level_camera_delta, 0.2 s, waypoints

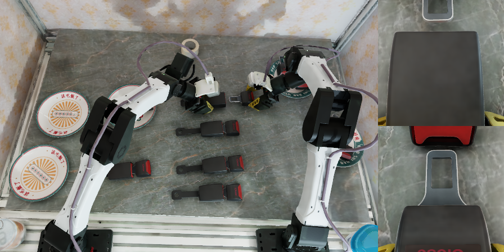R 236 816 462, -70 71 -5, -6 1 100, 53. L 91 826 454, 75 66 4, 6 0 -100, 48. Camera 839, 2 92 40, 100 -2 0

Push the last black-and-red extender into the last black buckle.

R498498503502502500459 L500500500500500500457
